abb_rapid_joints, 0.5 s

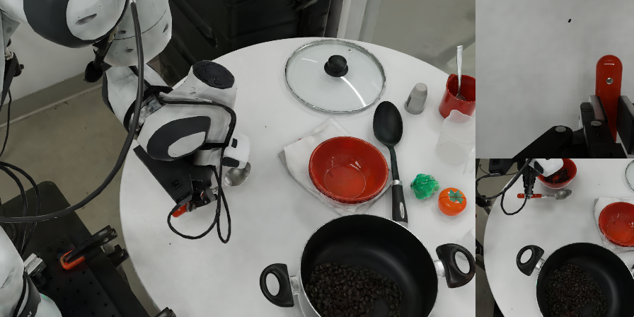R joints 10 28 0 -145 12 162 0, 378 72 65, -20 4 -98, 1 100 3, 15. Camera 68 -480 1072, 36 46 -81, 79 -62 0
MoveAbsJ [10.2,27.6,0.2,-145.1,11.9,161.8,-0.3], vmax, fine, tool0;
g_MoveTo 15.1;

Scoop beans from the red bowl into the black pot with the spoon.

MoveAbsJ [13.1,33.8,-1.7,-142.9,9.5,167.2,-0.3], vmax, fine, tool0;
g_MoveTo 0.0;
